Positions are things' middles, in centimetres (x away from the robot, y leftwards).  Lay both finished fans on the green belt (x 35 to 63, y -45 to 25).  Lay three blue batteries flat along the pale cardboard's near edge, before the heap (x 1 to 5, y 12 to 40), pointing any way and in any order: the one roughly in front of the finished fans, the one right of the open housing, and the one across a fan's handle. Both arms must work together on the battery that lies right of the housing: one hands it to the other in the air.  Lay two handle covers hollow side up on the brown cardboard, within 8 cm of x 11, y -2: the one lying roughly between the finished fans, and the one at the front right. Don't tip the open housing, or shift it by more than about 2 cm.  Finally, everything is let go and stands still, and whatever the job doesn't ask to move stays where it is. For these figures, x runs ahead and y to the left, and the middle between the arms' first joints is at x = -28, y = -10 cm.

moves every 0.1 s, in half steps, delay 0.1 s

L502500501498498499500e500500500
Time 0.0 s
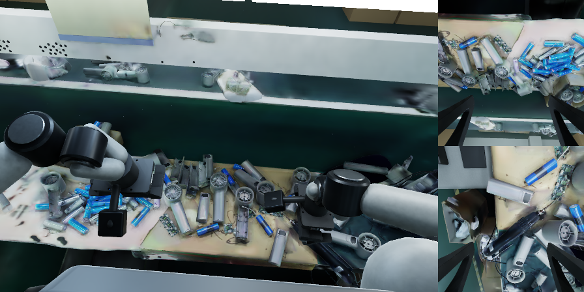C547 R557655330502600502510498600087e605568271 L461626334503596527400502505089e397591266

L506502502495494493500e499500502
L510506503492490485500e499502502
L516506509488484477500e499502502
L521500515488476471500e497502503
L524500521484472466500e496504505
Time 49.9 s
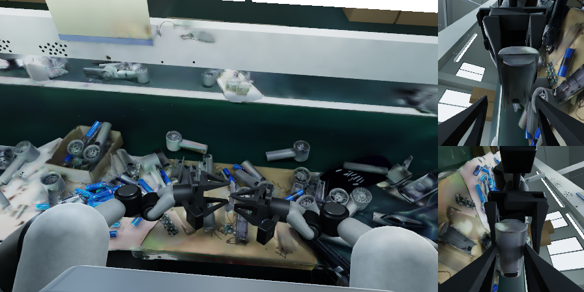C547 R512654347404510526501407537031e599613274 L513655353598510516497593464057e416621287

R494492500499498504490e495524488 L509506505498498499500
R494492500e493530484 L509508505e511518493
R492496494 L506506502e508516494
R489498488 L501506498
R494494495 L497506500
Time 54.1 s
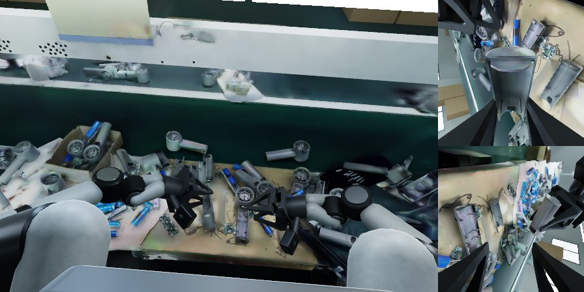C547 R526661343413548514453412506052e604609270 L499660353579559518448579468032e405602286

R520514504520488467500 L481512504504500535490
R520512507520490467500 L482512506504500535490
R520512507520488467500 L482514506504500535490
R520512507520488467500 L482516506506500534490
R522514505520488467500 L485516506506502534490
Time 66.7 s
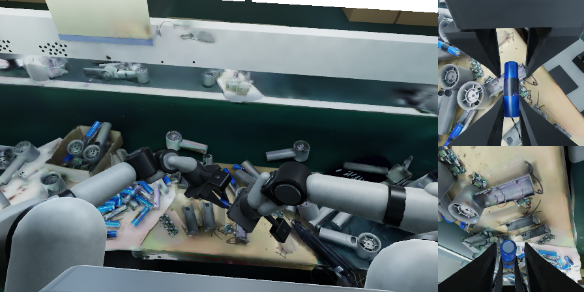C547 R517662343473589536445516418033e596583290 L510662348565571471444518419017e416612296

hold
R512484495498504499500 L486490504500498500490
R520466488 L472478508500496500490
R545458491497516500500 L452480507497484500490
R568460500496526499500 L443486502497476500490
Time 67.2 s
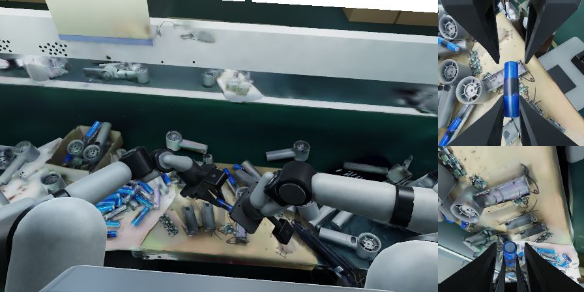C547 R518659341473590535443514419033e597580288 L507660348565571472446518418017e414610295

R560476503496522499500e516452469 L455498501497480500490
R557482507494524500500e510456472 L454512493494476500490
R562486508492532504500 L454512493494468498490
R582492514490540499500 L442520488493464502490
R583492520493540499500 L441526489493464502490
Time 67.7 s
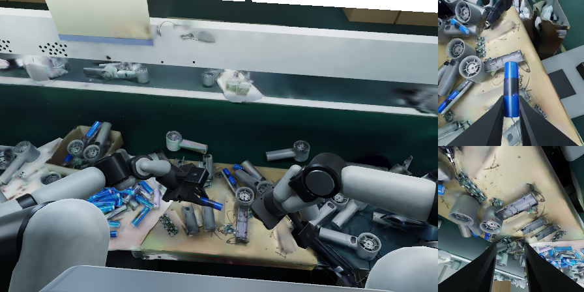C547 R533655340480592533425507434033e601570280 L495660348571569486466516408017e405601287

R574490518492538501500 L449524486494464500490
R576492515492538501500 L451522487494462500490
R575492516492538501500 L449524486492464501490
R574492515492538501500 L448524485492464501490
R572490517492538501500 L448526485492464501490
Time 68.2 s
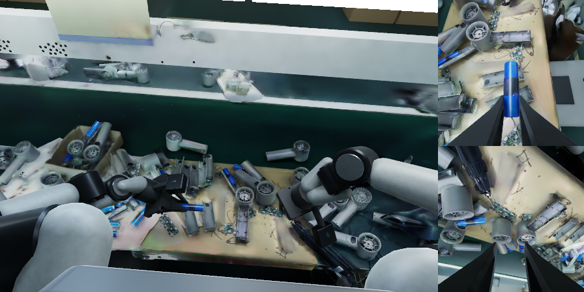C547 R550654343489595528408501461033e603566274 L483664346572569506496513401017e399590280

R571490515492538501500 L450522484494464500490
R571490515492538501500 L451522487494464500490
R571490515490538502500 L453520484493464499490
R572490517492538501500 L452520486493464499490
R572490514492538501500 L452520486496466499490
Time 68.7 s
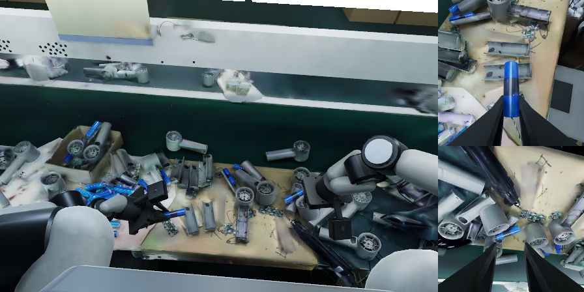C547 R566653345495598521400497492033e604563272 L471670343568569525527507404017e397581276

R570492510490538502500 L453520487496466499490
R572490511490538502500 L451522487494464500490
R573490512490538499500 L448522487494462500490
R570490510489536501500 L448522487494464500490
R569490508490536502500 L449526486494466498490
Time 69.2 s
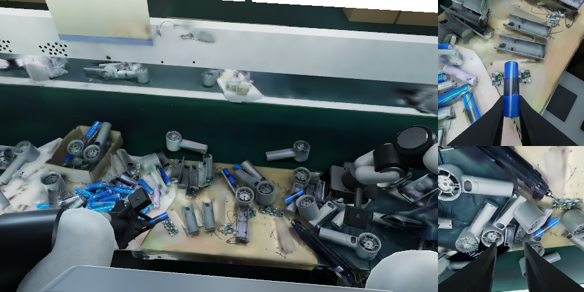C547 R583653347500599513404496526033e604562271 L460674340559570541555503416017e397576274

R565492510490534502500 L448528487496466499490
R539494507493520502500 L465520492496478502490
R533496507493516502500 L484518494497490500490
R532496506493518502500 L490522499500494500490
R540494508494520500500 L487524500500492500490
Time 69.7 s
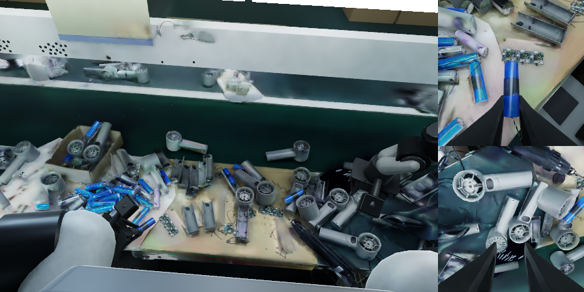C547 R596651349501600506412498548033e604562273 L452680338551571549569501427017e397576273

R529496503496514502500 L497518497
R520496504497510503500 L497512500
R513498503496508502500 L499512502
R514500502496506502500 L500512503
R512500502499506502500 L500508503
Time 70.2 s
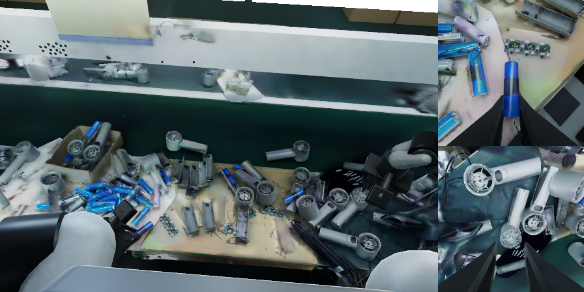C547 R604650350501600503419499559033e603563274 L451684337550571549571499429017e397579273

R510500501499504502500 L499508502
R510500501497506500500 L499508502
R513498500497506500500 L499508502
R509498502499504502500 L499508502
R506498502 L499506502
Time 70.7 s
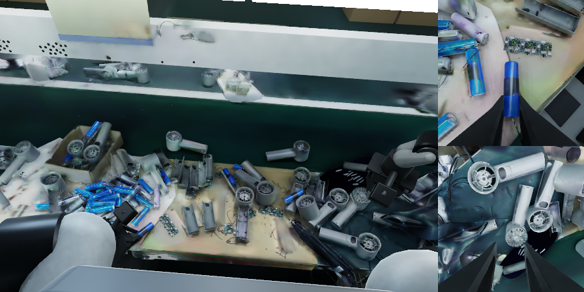C547 R606650351501600501422500562033e603563275 L451686337550571549571499430017e397581273

hold
hold
hold
hold
hold
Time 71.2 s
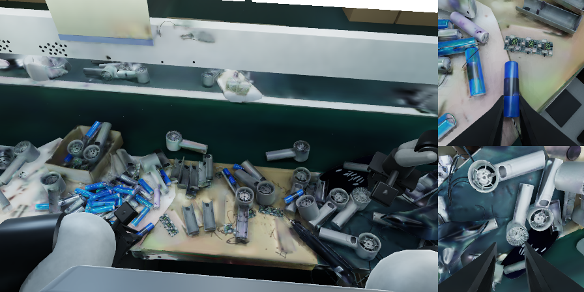C547 R607650351500600501422500563033e603564275 L451686337550571550571500430017e397582273

hold
L495500503
L492500504
L489498504
L493496502
L499498502
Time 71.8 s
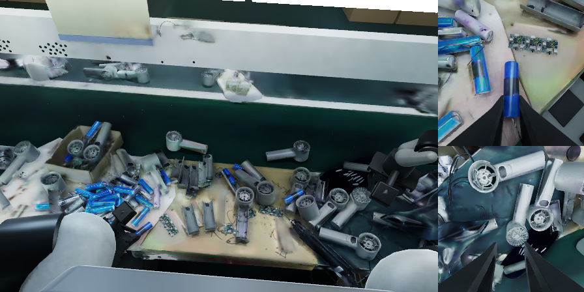C547 R607650351500600501422500563033e603564275 L449686338549571551571501430017e397582273

hold
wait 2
L500498500498500499514
L500498500498500499510
L500498500498500499509
hold
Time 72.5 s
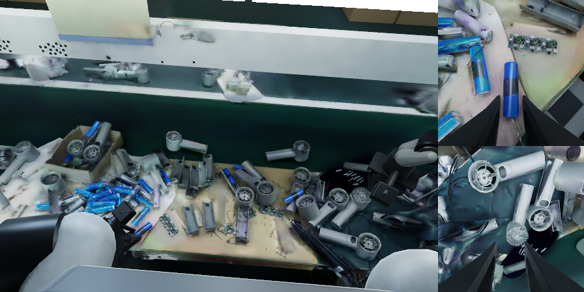C547 R607650351500600501422500563033e603564275 L449686338549571550571500430026e397581273

hold
hold
L504476501
L506452502
L539432512
L568432516500504503500
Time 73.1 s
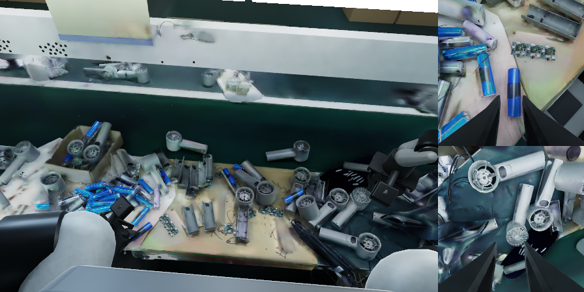C547 R607650351500600501422500563033e603564275 L450680339549571550571500430026e397578274

L580454520
L576478522499504502500
L577492518
L555492515
L560488516501502498500
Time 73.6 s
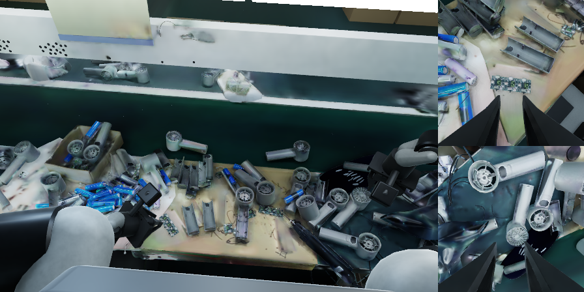C547 R607650351500600501422500563033e603564275 L467673343550573547569500427026e398581275

L564494517500504503500
L578490522e518554531
L562488516e518532528
L556488521504504501500
L556492526502504504500
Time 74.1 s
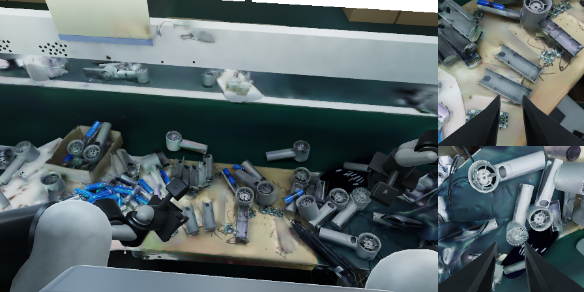C547 R607650351500600501422500563033e603564275 L483671345552573545567498425026e401592280

L577490523
L560488519
L555492518502502501500
L560496516
L577492520500504500500
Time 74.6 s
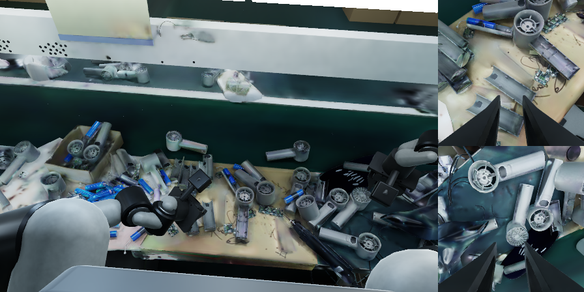C547 R607650351500600501422500563033e603564275 L496670350551574544565500424026e407602287

L559490513
L555494515500502503500
L561496515499502504500
L580492517500504500500
L561490512
